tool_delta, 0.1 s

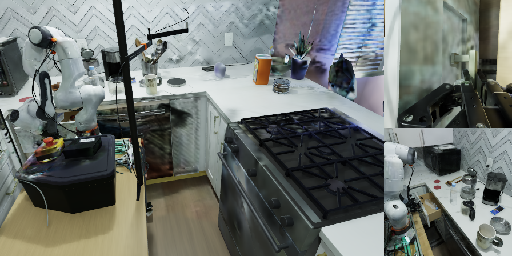R -844 878 1379, 25 78 58, 21 54 -81, 13. Camera 727, 0 50 86, 100 0 0

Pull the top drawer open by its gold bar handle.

R506527485499499501487
